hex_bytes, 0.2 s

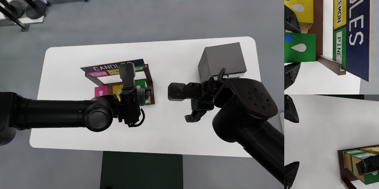R 68 693 123, -31 95 1, 4 1 100, 81. L -122 710 203, -4 88 47, 100 -1 8, 62. Camera 861, -15 96 24, 99 15 0

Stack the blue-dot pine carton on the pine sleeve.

8008008008008008002547E37F38358008008006AC
